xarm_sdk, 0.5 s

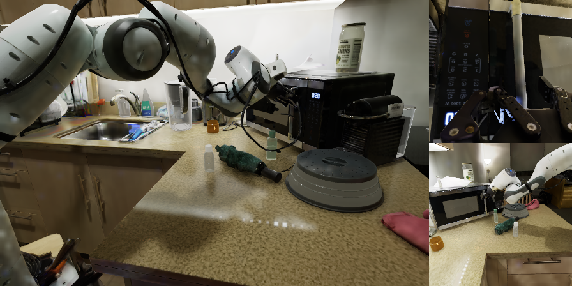R 937 -13 196, 81 -15 -56, 18 98 0, 54. Camera 79 -511 387, 63 70 -33, 73 -68 -4
arm.set_servo_cartesian([936.5, -12.9, 195.7, 179.6, 55.8, 169.1])
arm.set_gripper_position(514)

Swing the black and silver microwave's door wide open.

arm.set_servo_cartesian([939.0, -16.5, 195.5, 180.0, 54.6, 169.8])
arm.set_gripper_position(508)
